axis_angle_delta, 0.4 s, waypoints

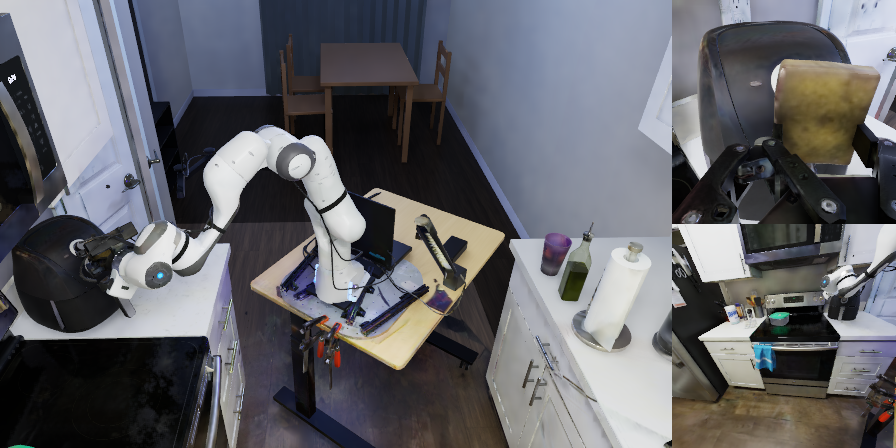R 563 -426 268, -8 -95 -29, -100 8 2, 60. Camera 1107 802 1160, -67 -48 -56, -58 81 0

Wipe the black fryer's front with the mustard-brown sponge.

position: 6.3 -5.3 2.0; rotation: 0.95 -0.29 -0.15 1.0; gripper: 2.0
